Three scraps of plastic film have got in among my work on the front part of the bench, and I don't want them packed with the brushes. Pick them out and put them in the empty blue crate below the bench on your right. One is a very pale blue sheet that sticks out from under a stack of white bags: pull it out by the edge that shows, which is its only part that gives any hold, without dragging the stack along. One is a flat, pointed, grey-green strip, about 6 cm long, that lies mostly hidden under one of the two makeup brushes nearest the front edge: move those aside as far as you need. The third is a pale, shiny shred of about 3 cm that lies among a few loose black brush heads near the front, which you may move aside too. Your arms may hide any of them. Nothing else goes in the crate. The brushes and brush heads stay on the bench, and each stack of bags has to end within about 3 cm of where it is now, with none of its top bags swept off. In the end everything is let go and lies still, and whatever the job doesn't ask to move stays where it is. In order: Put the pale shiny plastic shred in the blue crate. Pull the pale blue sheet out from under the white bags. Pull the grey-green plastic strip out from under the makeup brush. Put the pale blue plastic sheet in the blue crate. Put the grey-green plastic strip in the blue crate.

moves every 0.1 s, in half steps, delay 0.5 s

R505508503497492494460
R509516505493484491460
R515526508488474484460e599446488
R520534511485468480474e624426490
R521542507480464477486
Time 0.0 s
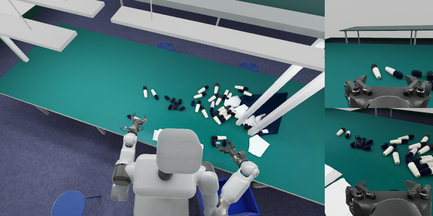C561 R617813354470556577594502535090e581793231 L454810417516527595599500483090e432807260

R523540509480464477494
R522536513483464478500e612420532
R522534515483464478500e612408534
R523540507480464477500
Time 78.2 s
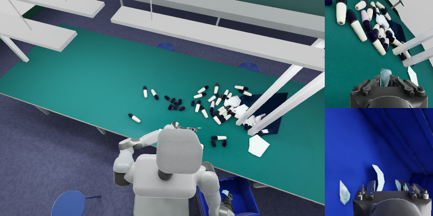C561 R657930264536578551553437557050e584791230 L580833389588541525547420463023e435795331

R495470491491496507500e513454462
R499476496494498503500e517466475
R493490497496496503500
R498496500
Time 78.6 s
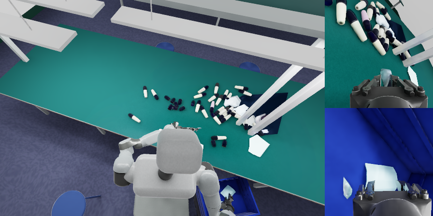C561 R654925259533581548555442560050e582785222 L580833389588541525547420463023e435795331

hold
hold
hold
hold
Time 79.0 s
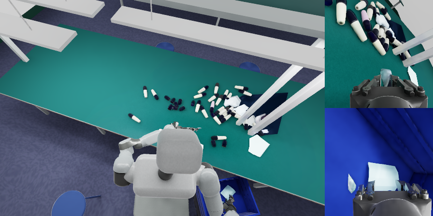C561 R653920258529585545556447564050e583779216 L580833389588541525547420463023e435795331

R500472502497498507500
R501444506494496511500
R510402511492492511500
R508378513488490516500
R510366513486488518500
R510366515488488516500
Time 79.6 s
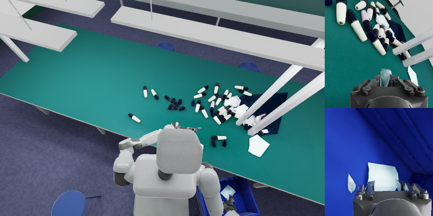C561 R652919258526586544557450565050e584775213 L580833389588541525547420463023e435795331

R508368513488488516500
R506368513486488518500e551390493
R505370521484486518500e557394506
R500374528484486518500
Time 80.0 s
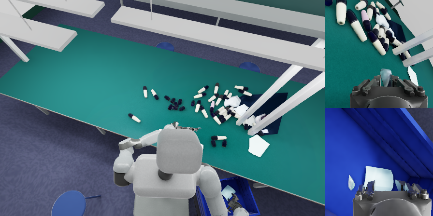C561 R653898260512592538560463571050e588759206 L580833389588541525547420463023e435795331

R490382546485486520495
R484388555483486523495
R475404578496480515500
R469418591511474504500
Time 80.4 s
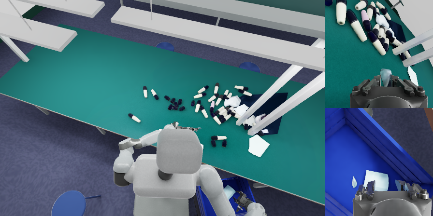C561 R653872262496596529559479578050e597739203 L580833389588541525547420463023e435795331

R454438598514476502500
R450450604512480502500
R443464611513480504500e518520514
R442472614512480502500e525532519
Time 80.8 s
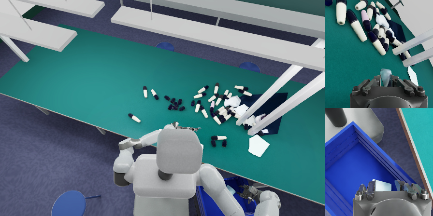C561 R649850274480596521553493584046e607725207 L580833389588541525547420463023e435795331

R441474620514480502500
R441474620515480504500
R443476619513480504500
R441476620512480502500
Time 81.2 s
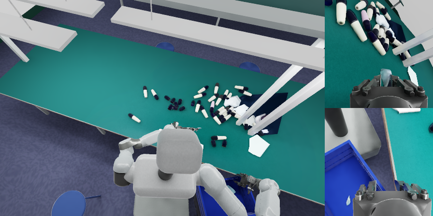C561 R639840293474593526540486590046e611723211 L580833389588541525547420463023e435795331

R439474620512480502500
R436474616513480504500e547534560
R438474618513480504500e548534568
R438474618515480504500
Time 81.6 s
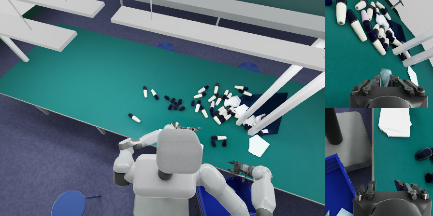C561 R628835316469590530529479593046e617728217 L580833389588541525547420463023e435795331

R440474618514478502500
R442476616512480502500
R442476616512480502500
R442476614510480503500
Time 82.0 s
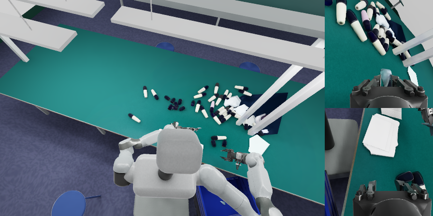C561 R617831339463587533518472594046e627732229 L580833389588541525547420463023e435795331

R440482614512480502500
R440488614514478502500
R449510578506486501500
R461528550500494498500
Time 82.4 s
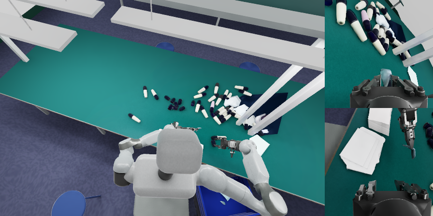C561 R605826362456582536506463593046e636733247 L580833389588541525547420463023e435795331

R473530522
R481524509
R492514503
R498506498
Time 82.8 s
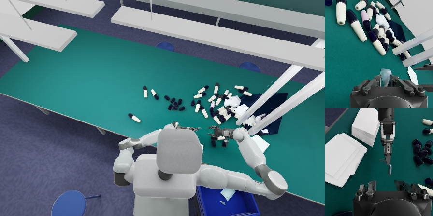C561 R594823384450578538497455589046e642729267 L580833389588541525547420463023e435795331

hold
hold
R493514505500500500485
R483524511500500500485
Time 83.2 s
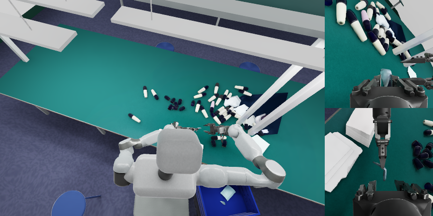C561 R590828387450579537495455589046e643727277 L580833389588541525547420463023e435795331

R477534509498500500490
R475536512
R481530507
R486520504
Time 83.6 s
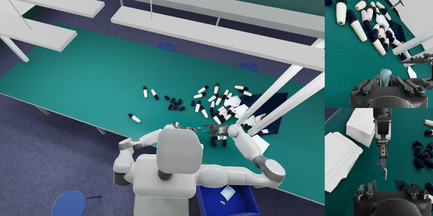C561 R590829388450578537496455589041e643726279 L580833389588541525547420463023e435795331

R494510501500500498469
R498504500500500498469
R496500499498498500481
R496500499
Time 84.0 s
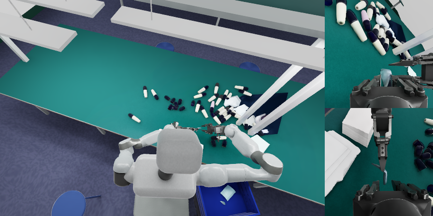C561 R586834390450578537496455589031e643725285 L580833389588541525547420463023e435795331

hold
hold
hold
hold
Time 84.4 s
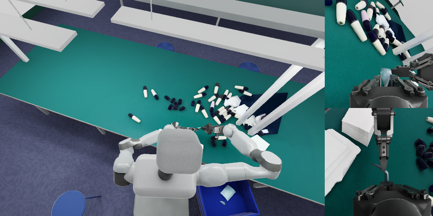C561 R585836391451579537496455589001e643724288 L580833389588541525547420463023e435795331

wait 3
L500500500500500500523
L500500500500500500523
L500500500500500500519
R504502499 L500500500500500500506
hold
hold
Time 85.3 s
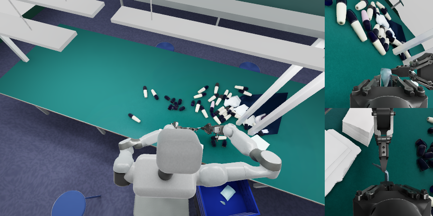C561 R585836391451579536495456590001e643724289 L580833389588541525547420463025e435795331

hold
R523502507 L483492494500500500540
R542504512 L466486491500500500540
R571510488498506498500 L445476486498500500534
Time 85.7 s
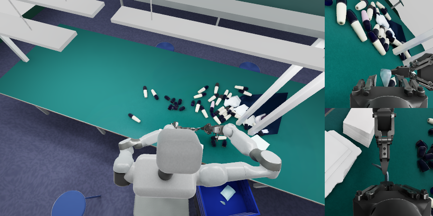C561 R584836390450579536495456590001e643724289 L580833389588541525547420463045e434795331

R581512462493508497500 L434468479498500500515
R576510422492514497500 L430462478502500500505
R558504397490516497500 L432462476
R544500383488518500500 L432462476
R542498387490518499500 L430462478
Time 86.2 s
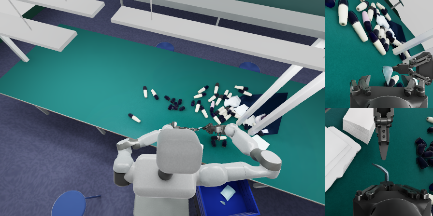C561 R591837390450579535495457590001e643725285 L574831387588541524548420463084e428794330

R542500385492516499500 L441468480
R543502381490516499500 L451474483
R545504378488518498500 L468482487e463476495
R545504378488518498500 L478488491e472478502
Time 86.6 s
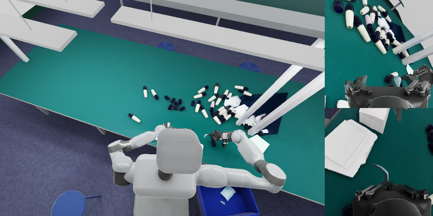C561 R602839373455583532500464593001e642728269 L561825383588541525548420463089e416792326

R543504379488516498500e441502397 L491492493
R545506376488516498500e438498406 L497496496
R543504381490518497500
R545504376488518498500
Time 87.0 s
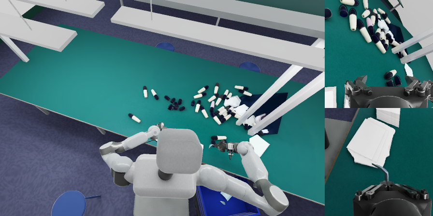C561 R612840347461587530511472596001e634732242 L548819380588541525548420463089e404787322

R542504375488516498500
R547506376487516496500 Le496490511
R548508374485518496500 Le494488511
R546508372485516496500e445486453
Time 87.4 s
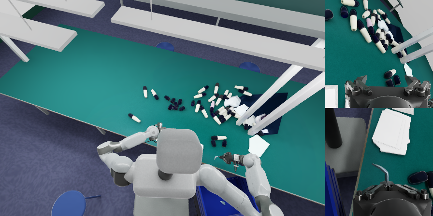C561 R620841323465590526521480596001e624731224 L547818379588541525548420463089e402785322

R544518372485516496500e448494461
R541528379485520496500
R530550385485520496500
R523568392485518496500
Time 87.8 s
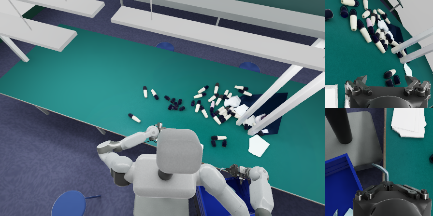C561 R627842302469592522529487595001e614726213 L547818379588541525548420463089e401784323

R507590412489512494500
R500604429493506491500
R483614454495506495500
R479620469495506495500e478584499
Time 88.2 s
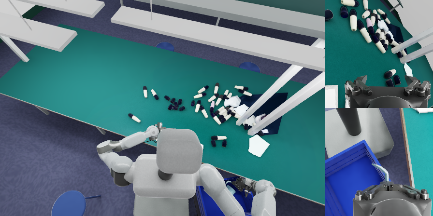C561 R637848274475596514540497592001e605725206 L547818379588541525548420463089e401784323

R475624481497504494500e476592503 Le497490508
R472626490499506494500 Le495490509
R472626488497506494500
R470626488497504494500
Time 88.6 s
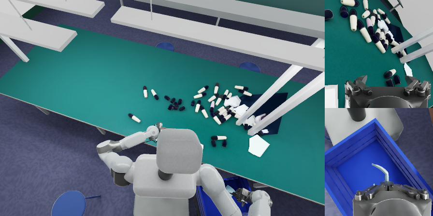C561 R638865260480598509545501590001e601731204 L547818379588541525548420463089e401784324

R472626488497504494500
R470626486497504494500
R472628488497504494500
R470628488495506495500
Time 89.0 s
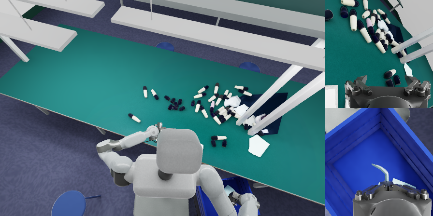C561 R634890255487599506547501588001e598748206 L547818379588541525548420463089e401783324

R479604495497504496500
R484578502
R494550501
R496534501
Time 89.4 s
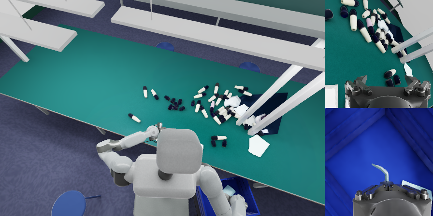C561 R630918251493600504548500587001e594766212 L547818379588541525548420463089e401783325

R498518500500502500540
R498506500498502500540
R498502500500500500530
R498502502500500500511
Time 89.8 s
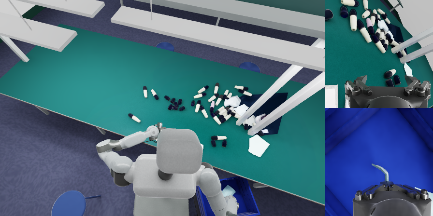C561 R627934250495600503550500587001e592778220 L547818379588541525548420463089e401782325

hold
hold
hold
hold
